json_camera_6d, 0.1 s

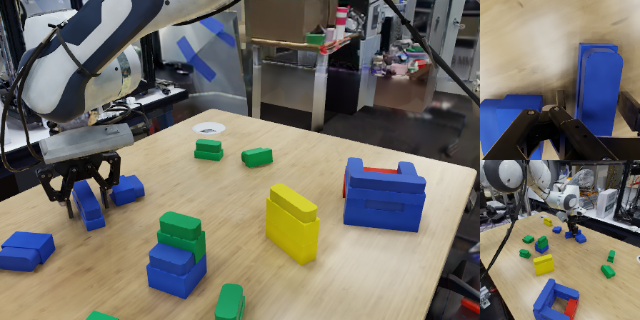R -283 87 774, 0 90 44, -86 23 -46, 58. Camera 432, 0 -90 -44
{"arm": {"position": [-0.283, 0.087, 0.774], "rotation": [0.517, 0.377, -0.769, -0.856, 0.228, -0.464], "gripper": 0.058}}

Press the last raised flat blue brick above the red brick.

{"arm": {"position": [-0.282, 0.087, 0.773], "rotation": [0.511, 0.372, -0.775, -0.860, 0.223, -0.459], "gripper": 0.018}}
